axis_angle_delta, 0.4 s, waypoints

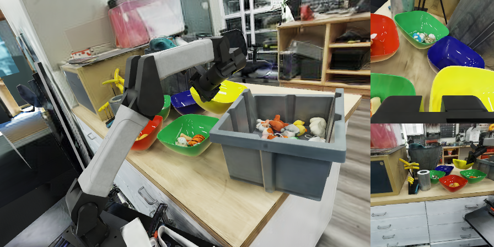R 516 -75 142, 37 77 -52, 92 -24 30, 1. Camera -103 -418 437, 71 52 -46, 48 -85 -22

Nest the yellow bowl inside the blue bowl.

position: -0.4 1.2 4.7; rotation: -0.26 0.13 -0.96 5.5; gripper: 0.0
